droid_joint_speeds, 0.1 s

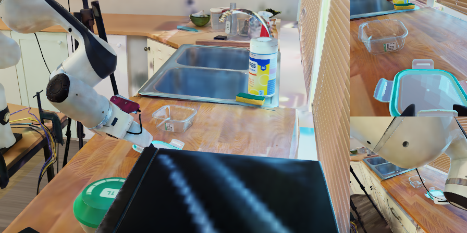R joints -48 29 16 -101 48 121 -74, 624 -248 52, 41 59 -70, 82 -57 0, 49. Camera 899 -1279 588, -17 91 -39, 98 18 -1

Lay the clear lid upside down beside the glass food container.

[-0.01, 0.04, 0.01, 0.00, 0.02, 0.02, -0.04, 0.47]
